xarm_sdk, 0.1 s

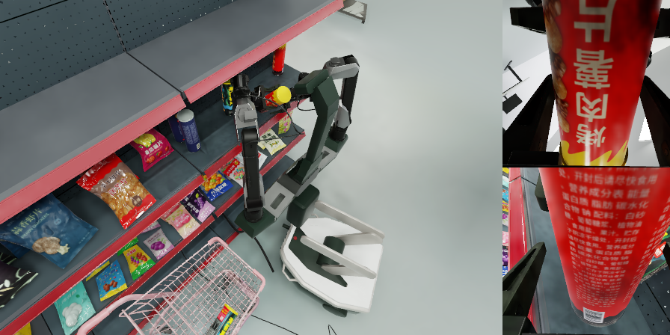R 251 -36 151, 39 92 5, 70 -33 63, 97. L 224 -23 187, -28 -88 -37, 66 -46 59, 65. Camera -347 709 985, 40 -41 -82, -72 -70 0
right.set_servo_cartesian([251.5, -36.0, 151.3, 85.9, -50.8, 160.5])
right.set_gripper_position(778)
left.set_servo_cartesian([223.5, -22.5, 187.3, 122.1, 45.4, 6.3])
left.set_gripper_position(521)

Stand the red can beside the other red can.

right.set_servo_cartesian([251.7, -32.7, 151.0, 85.9, -50.8, 160.6])
right.set_gripper_position(451)
left.set_servo_cartesian([223.5, -22.5, 187.3, 122.2, 45.5, 6.3])
left.set_gripper_position(196)
